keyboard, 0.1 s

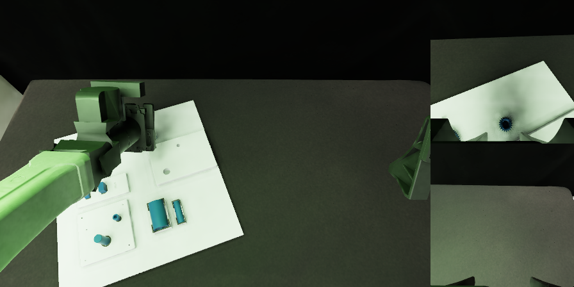R 286 335 132, 2 68 73, 100 -1 -2, 74. L -183 517 298, 8 67 74, 100 -2 -9, 43. Camera 567, -2 88 47, 100 2 0

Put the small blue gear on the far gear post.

-
